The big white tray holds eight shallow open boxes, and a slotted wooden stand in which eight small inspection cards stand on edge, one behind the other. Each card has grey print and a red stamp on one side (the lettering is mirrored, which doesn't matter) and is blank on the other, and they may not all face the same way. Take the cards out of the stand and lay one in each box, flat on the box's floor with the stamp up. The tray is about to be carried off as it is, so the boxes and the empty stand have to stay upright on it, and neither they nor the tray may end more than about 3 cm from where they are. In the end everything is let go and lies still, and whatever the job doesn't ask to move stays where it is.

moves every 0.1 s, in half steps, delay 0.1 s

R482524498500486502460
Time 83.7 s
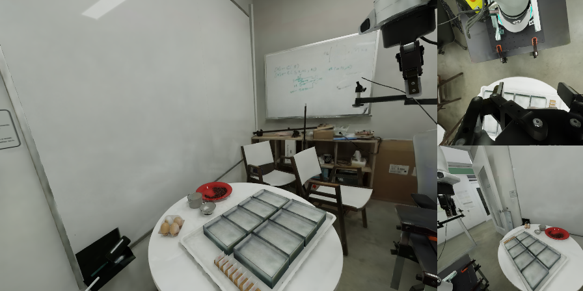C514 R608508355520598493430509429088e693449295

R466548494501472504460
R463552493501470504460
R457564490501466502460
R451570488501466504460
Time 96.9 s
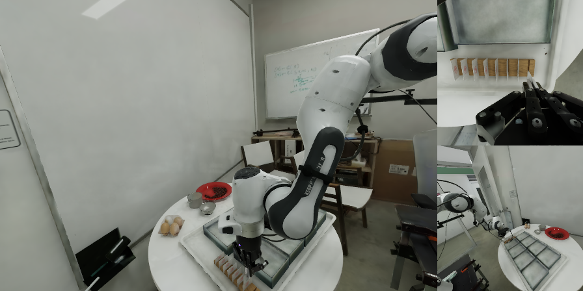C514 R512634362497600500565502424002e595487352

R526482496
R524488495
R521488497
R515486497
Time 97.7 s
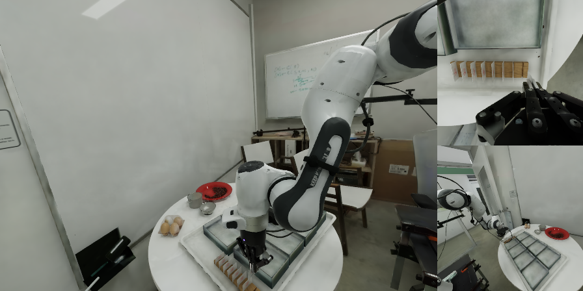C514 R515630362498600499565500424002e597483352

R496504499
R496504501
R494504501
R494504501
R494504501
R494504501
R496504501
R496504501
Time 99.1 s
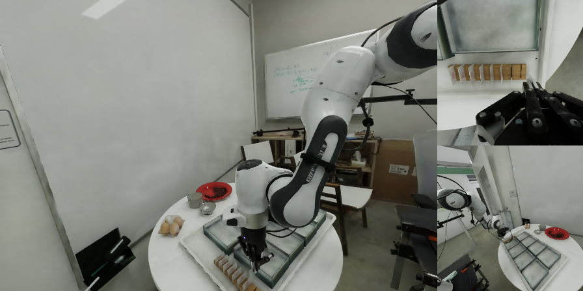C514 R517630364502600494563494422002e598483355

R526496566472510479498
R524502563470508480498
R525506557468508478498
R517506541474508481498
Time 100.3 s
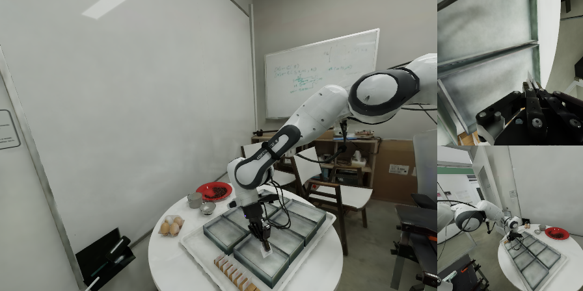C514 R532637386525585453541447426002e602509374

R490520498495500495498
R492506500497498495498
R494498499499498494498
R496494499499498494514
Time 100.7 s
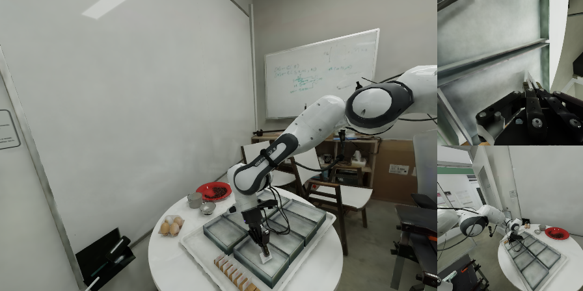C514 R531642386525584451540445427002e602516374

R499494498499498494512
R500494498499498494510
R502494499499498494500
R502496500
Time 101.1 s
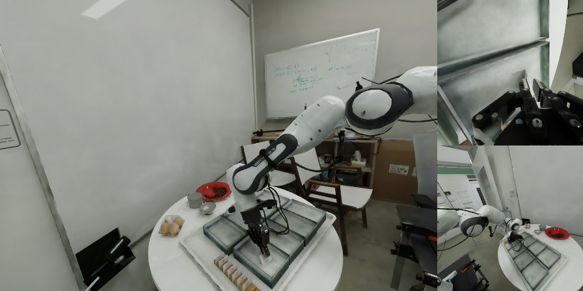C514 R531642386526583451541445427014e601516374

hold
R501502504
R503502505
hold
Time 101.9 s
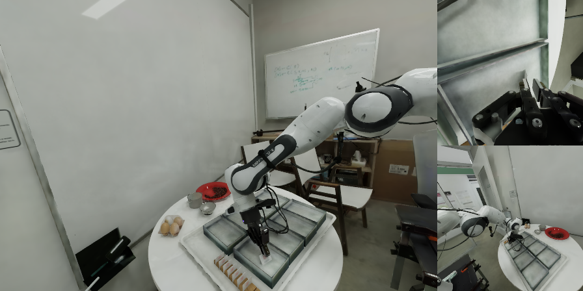C514 R531642386528583451540444428014e600518373

R472462522510498509507
R460452511523494518507
R451454480531488524505
R452454452537484527500
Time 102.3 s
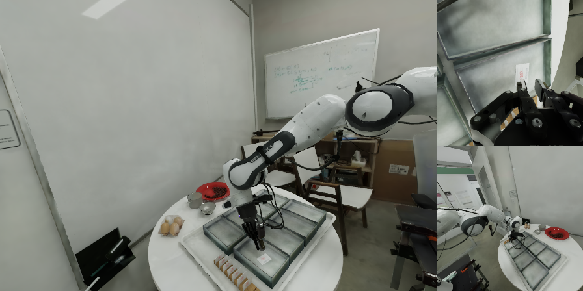C514 R525638389523586455543450425022e600515372

R471460448532486520500
R482470436533486518500
R483480434534486520500
R492488447531488518500
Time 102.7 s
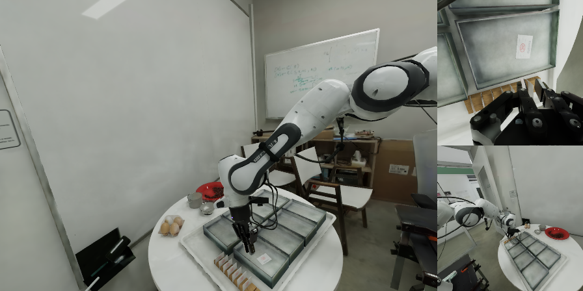C514 R515634382514594469552466422021e598504367

R493496443533488518500
R492500447533488518500
R492502449531488518500
R501496461523490514500
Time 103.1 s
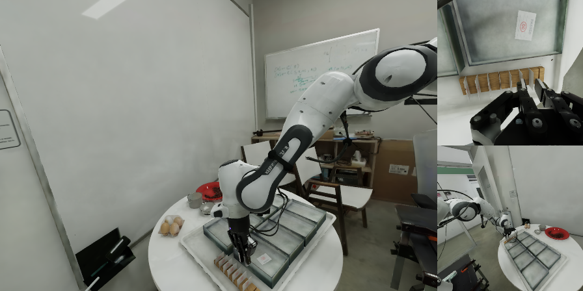C514 R510636373507598483558482421021e596498361

R505502472523490516500
R508504483525490516500
R510508486524490518500
R512508482521490515500
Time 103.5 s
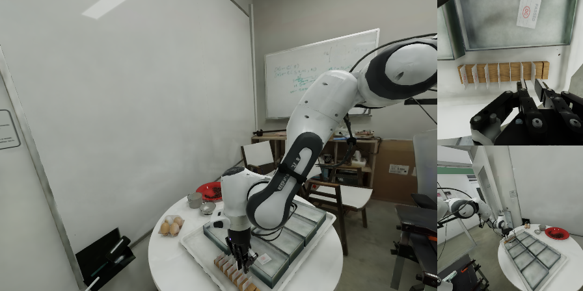C514 R507639370500600494562495422021e593496356

R514504483514492511500
R516502485508494508500
R515500489505496505500
R514504493503496505500
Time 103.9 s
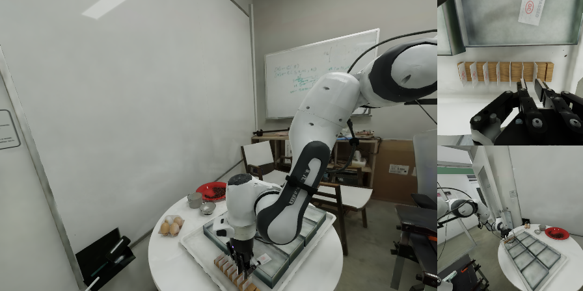C514 R507642368497600500564502423021e591496353

R512508491503496505500
R511506488503496505500
R510506486503496505500
R508504485503496505500
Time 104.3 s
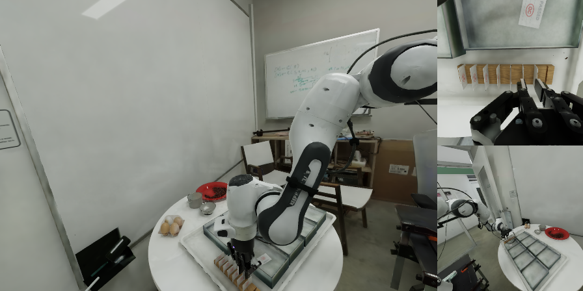C514 R507642369497600501564503423021e591497353

R507502487503496505500
R507500487503496505500
R507500487501496506500
R509500490
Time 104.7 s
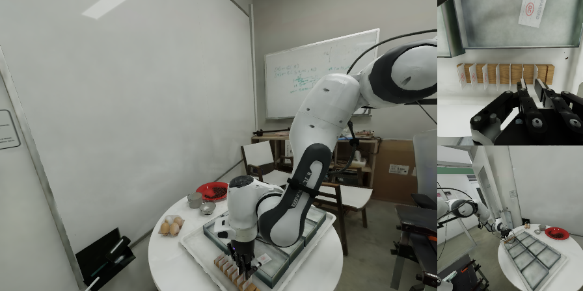C514 R507643369496600502564504423021e591497352

R508498492
R507494497
R504490501
R503490503
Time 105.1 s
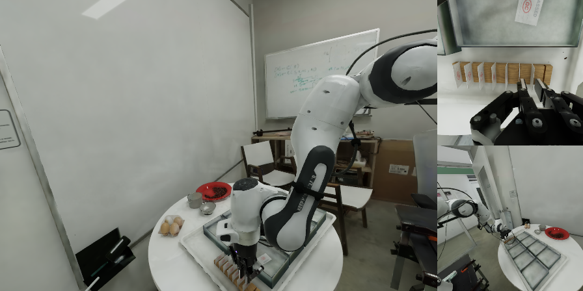C514 R508644367494600502565505424021e591497353

R502490500
R500494498
R501496496
R499500494
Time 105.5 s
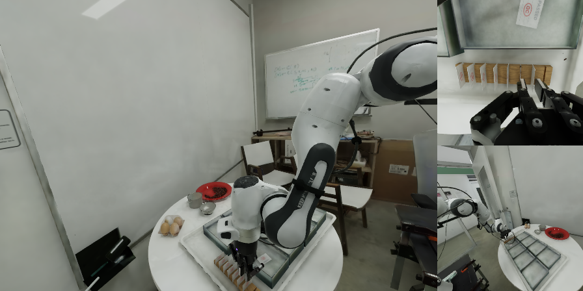C514 R508643368494600502565505424021e592496353

hold
hold
hold
hold
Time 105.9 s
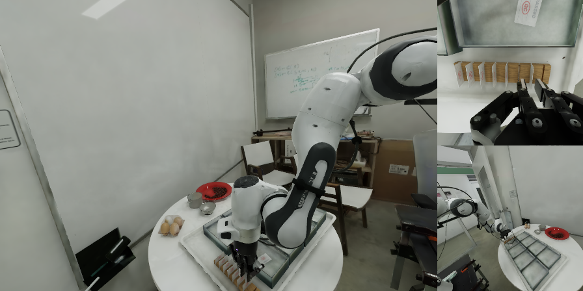C514 R508643367494600501565505424021e592495353

hold
R511514498501500496500
R519526496499500494500
R513534497
R504536501499502496500
R499536504
R494532507
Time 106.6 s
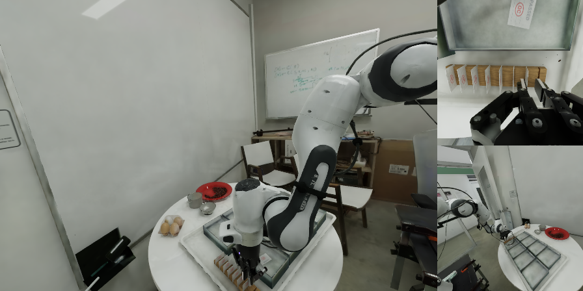C514 R511645366496600500565503424021e591496353

R490528508
R490522508
R488520507
R488516509
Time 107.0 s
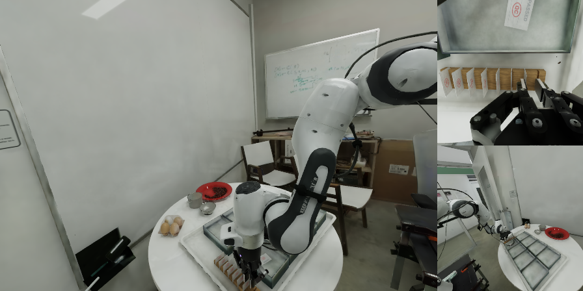C514 R512647366497600500565502424021e591498354

R492516506
R497518505501502496500
R497518505501502496479
R497516505501502496479
R494514507500502498483
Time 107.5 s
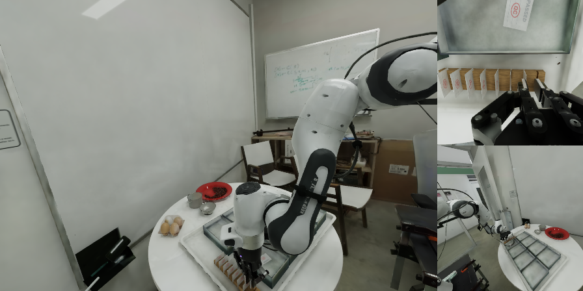C514 R512648365497600500565502424013e591498354

R494514507500502498492
R494514507
R492514506
R493514504
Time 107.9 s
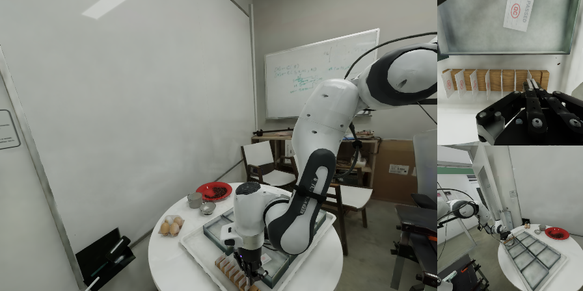C514 R512648366497600500565502424002e591498354

R493514503
R496514501
R496514499
R496514499
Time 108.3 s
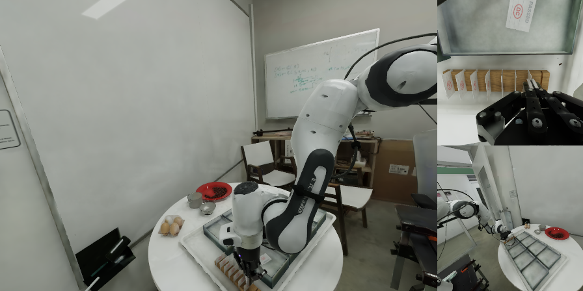C514 R512648366498600500565501424001e591498354

R499500498
R500486498
R500464498
R500442498
R499414498
R499390498
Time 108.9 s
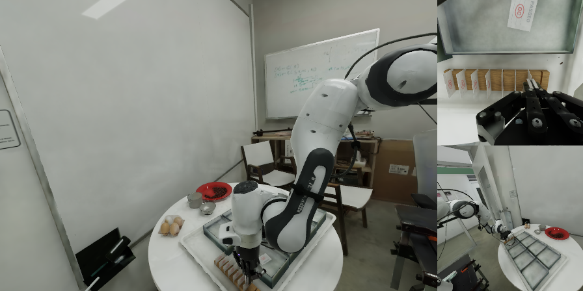C514 R511646367498600500564502424001e591498354

R505392495
R514404493500500500499
R523432489
R528454486
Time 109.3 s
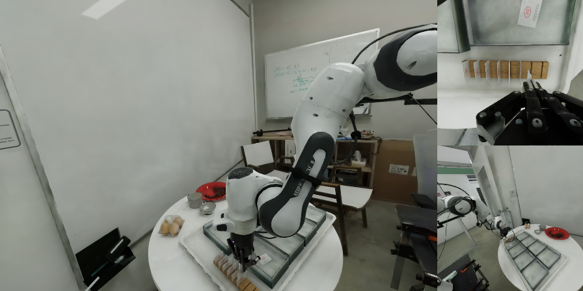C514 R507635368497600502565503424001e593492353

R528468484
R526474486
R524474487
R521472489
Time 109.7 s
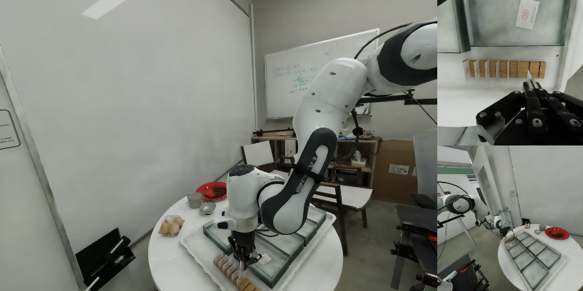C514 R508634368497600502565503424001e594489353

R519474490
R517480490
R512490493
R508500494
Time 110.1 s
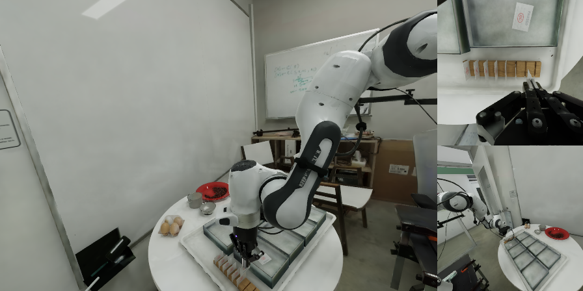C514 R510630367497600501564503423001e596486352

R502506499
R498506500
R493506503
R491504502
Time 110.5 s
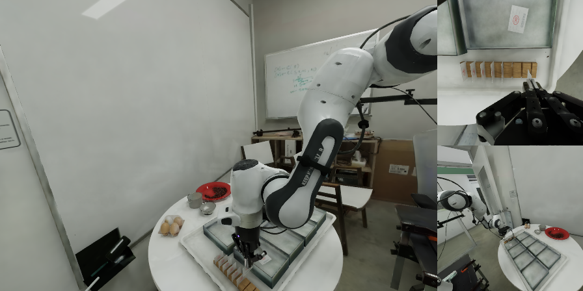C514 R512630366498600501564502423001e596485352

R491504502
R491504502
R491504502
R491504502
R491504502
R493506503
R494506501
R514504518494488492499
R533502535488478481499
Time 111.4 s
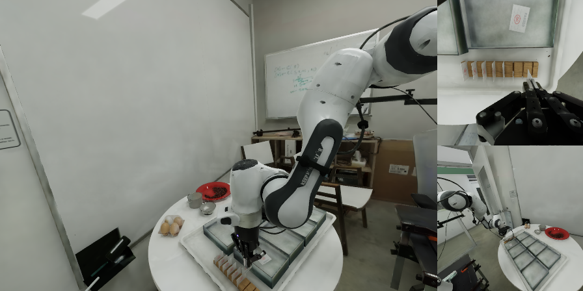C514 R511630367497600501565502424001e596485353

R555498554484474474499
R564494569482474471499
R559494563486478474499
R560494559486476474499
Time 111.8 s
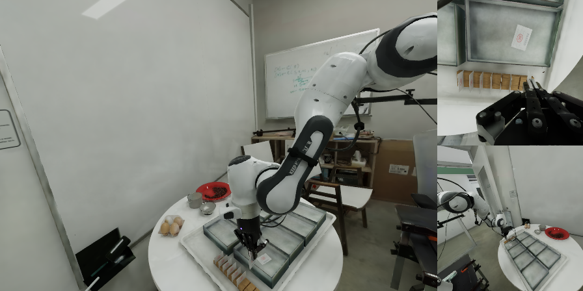C514 R518630375508599494573490432001e599487359

R563496556486476474499
R556498548486476474499
R559498553486476474499
R562500558484476474499
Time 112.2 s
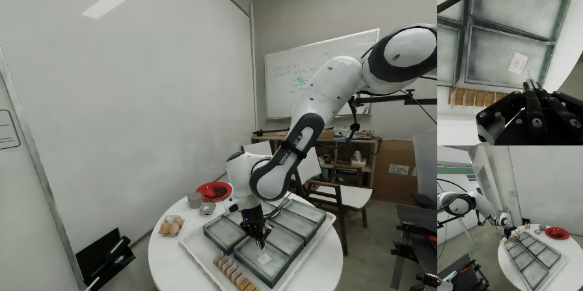C514 R527630384521597490579477443001e601489364

R557500555486478474499
R560504559488478474499
R563506564488476472499
R561506562490476475499
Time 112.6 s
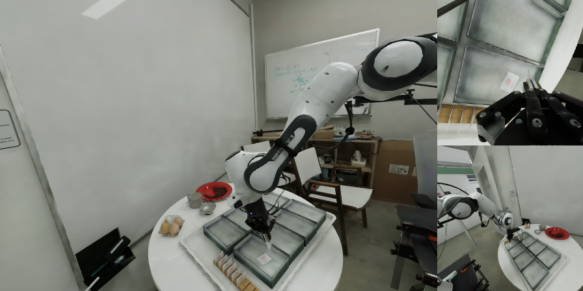C514 R536630392533593485581464454001e602493368

R566514569490474473499
R571520572492472471499
R566522569494474472499
R560532557493472470499
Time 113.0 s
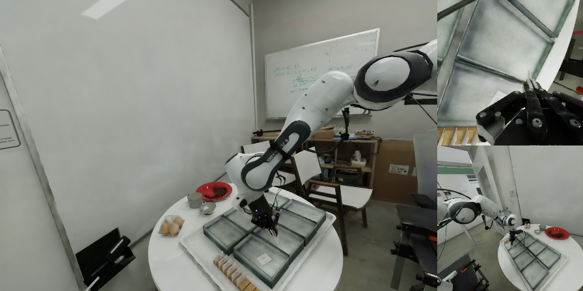C514 R545632400544588482582453467001e602500370

R556540548490468465499
R539540536494474472499
R520540529501482480499
R509528523505488487499
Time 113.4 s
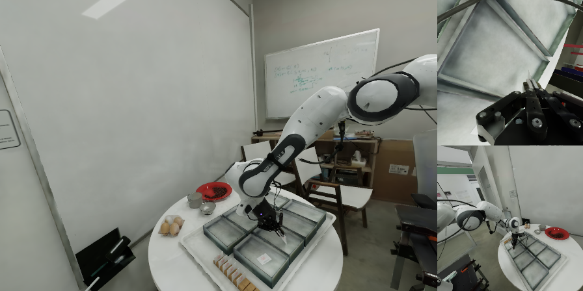C514 R553639404555581481579442481001e600510371

R505512524507492487499
R507498524509494490499
R507492524509494490499
R509492525510494492514
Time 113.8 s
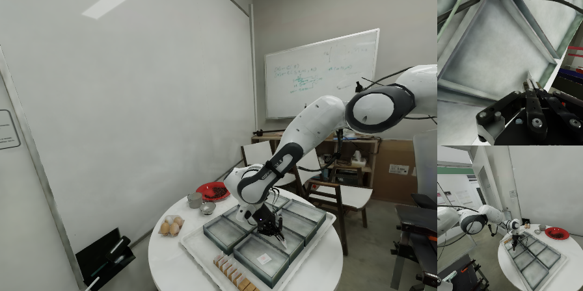C514 R553643404557580481578440482001e599516371

R509492523508494492512
R509492523508494492511
R509492521508494492500
R509492521508494492500
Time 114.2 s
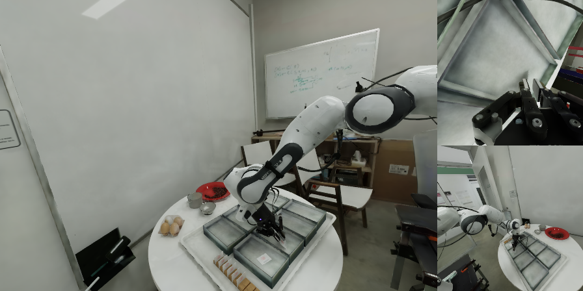C514 R553643404557580481578440482014e599517371

R508492516508494492500
R506492510506496493500
R503496505
hold
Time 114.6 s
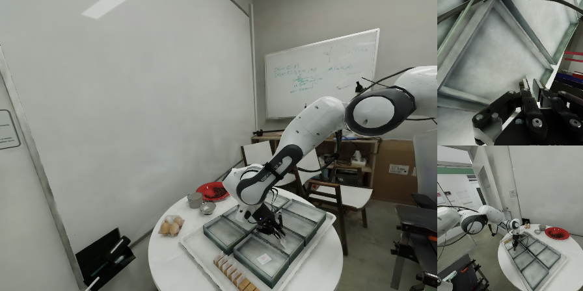C514 R554642406560579486577438483014e598517370

hold
hold
R485490503
R468480505
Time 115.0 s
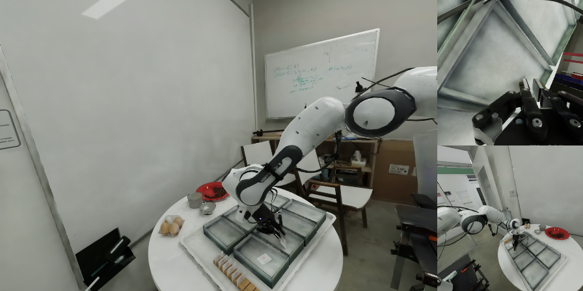C514 R554642407561578486576438482014e597518369

R450466494505512512507
R435458480511520523507
R426460458512528529505
R422460440513532532500
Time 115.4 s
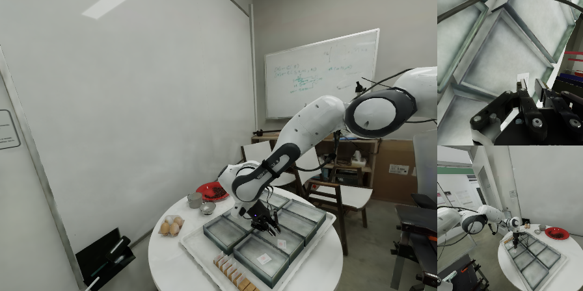C514 R547638408557581488578442477022e597517368

R435462435510530529500
R441468427510530529500
R440474422510532529500
R450478424508530527500
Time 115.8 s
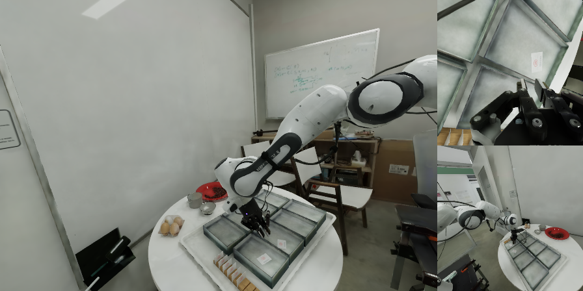C514 R534635402543589488582456464021e597510367

R449480422508530527500
R445482419510530529500
R450482424510528527500
R449484422510528527500
